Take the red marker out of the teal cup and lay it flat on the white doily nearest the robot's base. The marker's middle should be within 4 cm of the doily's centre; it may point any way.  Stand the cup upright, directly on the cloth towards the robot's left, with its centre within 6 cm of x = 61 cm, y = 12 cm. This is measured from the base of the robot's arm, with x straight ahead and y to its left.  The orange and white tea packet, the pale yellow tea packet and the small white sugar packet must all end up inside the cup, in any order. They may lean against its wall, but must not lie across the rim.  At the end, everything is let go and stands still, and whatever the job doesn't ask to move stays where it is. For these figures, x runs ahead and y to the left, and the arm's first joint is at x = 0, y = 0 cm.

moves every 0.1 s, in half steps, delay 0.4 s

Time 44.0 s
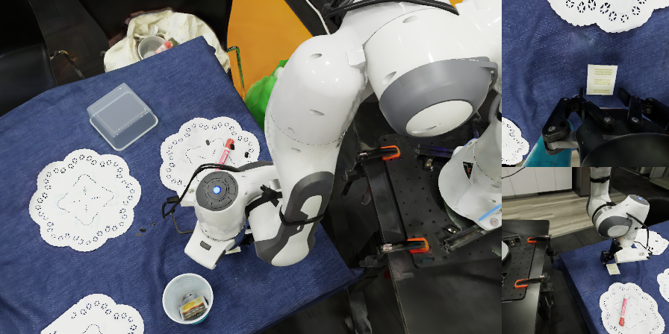C566 R492773323501600500597499522076e550612339

R503506495
R502504496
hold
hold
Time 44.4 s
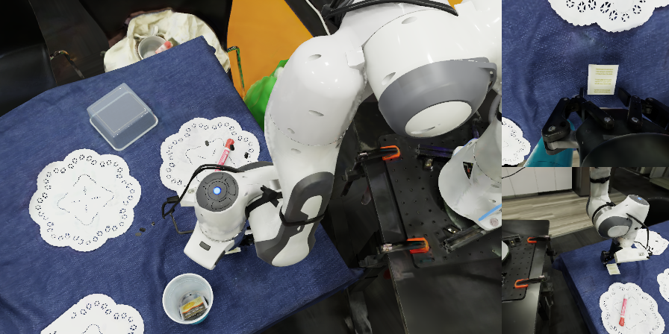C566 R492774323500600500598500521076e550613339

hold
hold
hold
hold
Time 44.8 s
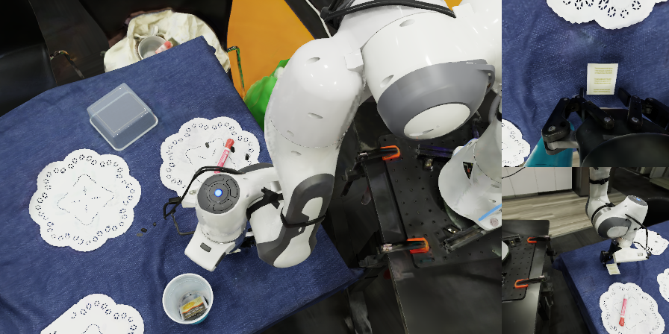C566 R492775323500600500598500520076e549613338

R502500501500500500460
R502500501500500500460
R502500501500500500460
R504504502501500498460
R508502502501500498460
R508502502501500498460
R512456511501500498460
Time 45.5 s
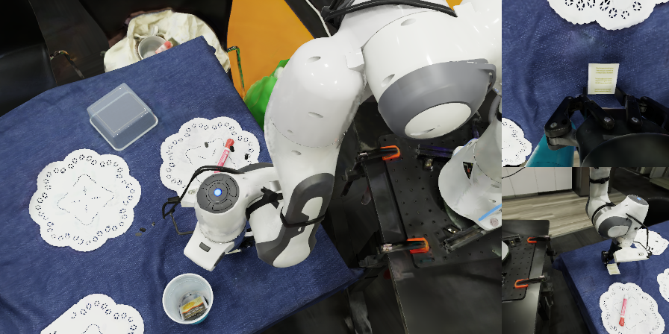C566 R491774323499600500598501520060e550613338

R518410518
R522356527497500496490
R532314535494498495490
R528298508472494485490
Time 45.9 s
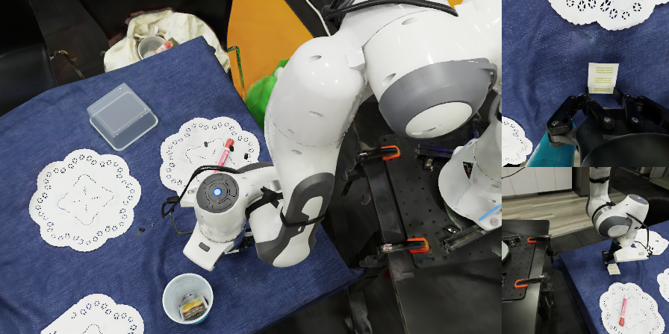C566 R491774323499600500598501520056e550613338

R522298480449488476490
R505326442429482472490
R487358417417478473490
R467394386410478473490
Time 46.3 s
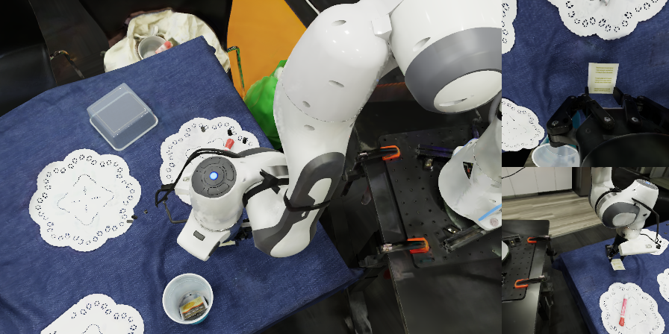C566 R489758324499600498598502519056e556603343

R451418364403480474490
R435442347404482477490
R423458340405486480490
R428484366422490486490
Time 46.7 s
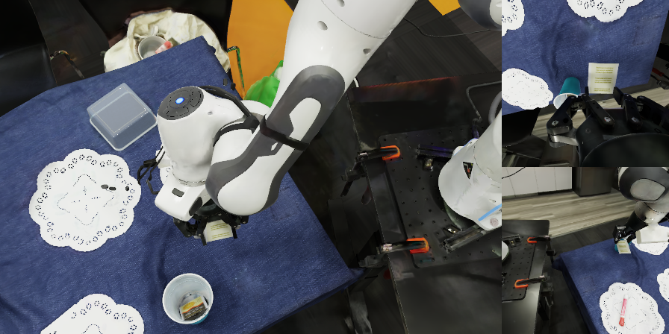C566 R490735319511596473597496523056e567592357

R436500393437492492490
R456500432457494496490
R471490460470496500490
R482478477479496501490
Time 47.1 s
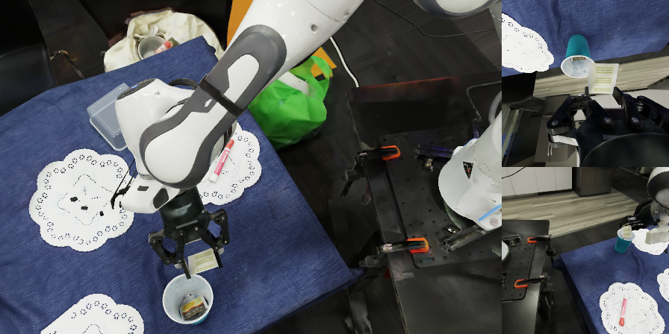C566 R483724297527572436594494533056e558605367

R489470486485496503490
R493470487487496502490
R497472489489496503490
R499480493492498503490
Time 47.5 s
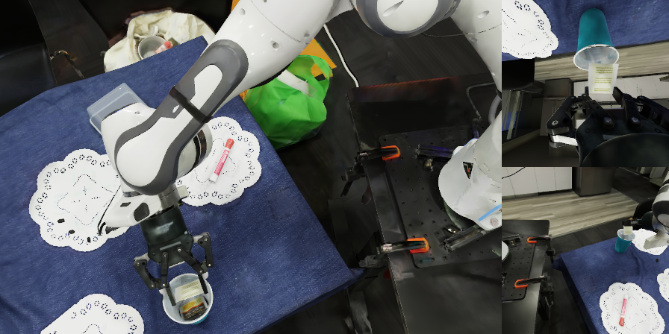C566 R477728288530559425594497535056e549619371

R500488496495498502490
R503496499
hold
hold
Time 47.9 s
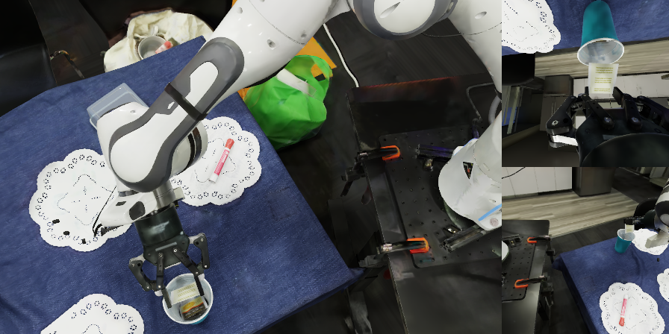C566 R476726287530556423593499536056e549620371

hold
hold
hold
hold
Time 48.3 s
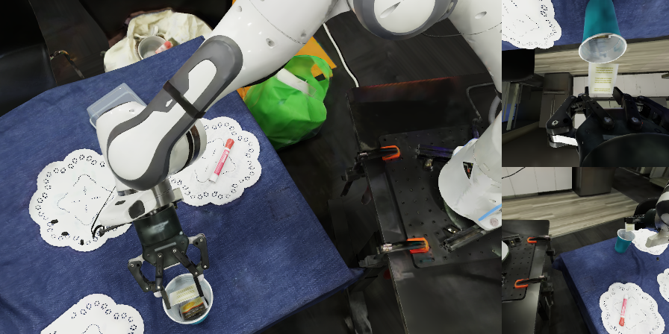C566 R476724286531554422593500537056e549620371

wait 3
R501534503
R499566502
R500590500
R496602495
R489592492
R484578492
R481552493
R480532494503500506490
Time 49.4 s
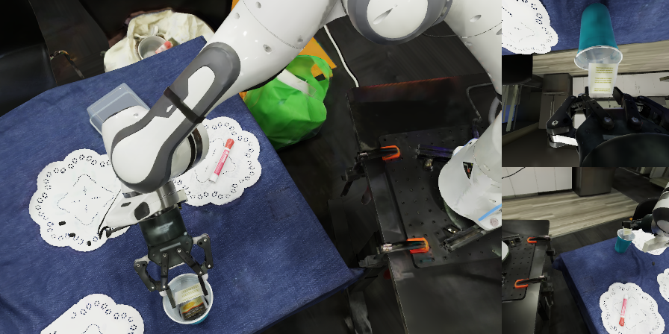C566 R478731288532554422593499537056e548623371

R481520497503500506490
R485516499504500505490
R488516498504500505514
R490516497504498505508
